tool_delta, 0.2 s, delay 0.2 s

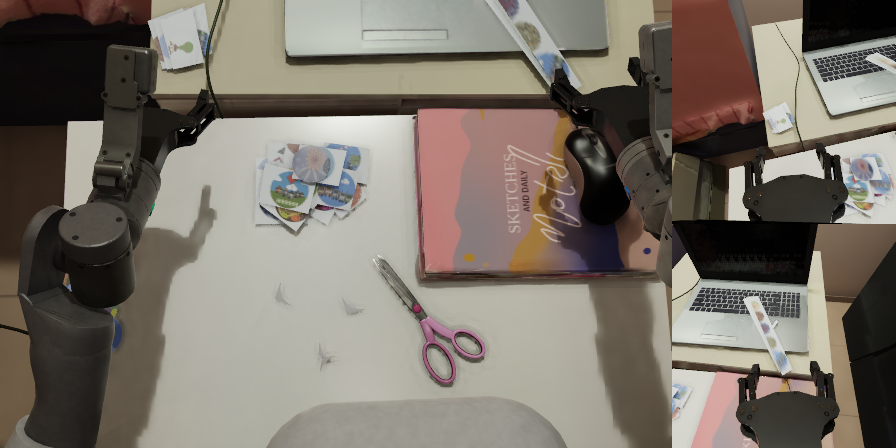R 276 924 358, -12 57 81, 99 -1 15, 72. L -182 949 343, 11 59 80, 99 -1 -13, 72. Camera 1098, 0 98 21, 100 0 0

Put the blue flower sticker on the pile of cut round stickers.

R481468490508493484461 L493517503498490505484
